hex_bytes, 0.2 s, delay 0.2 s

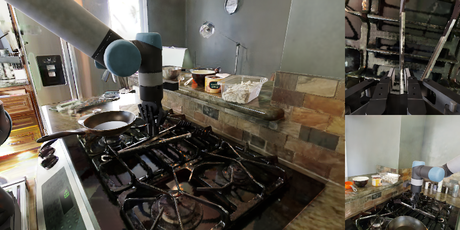R -69 288 629, 0 100 -1, 69 0 -72, 19. Camera 392, 0 35 94, 100 1 0

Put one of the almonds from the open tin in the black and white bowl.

9377D76077F88048A9C78
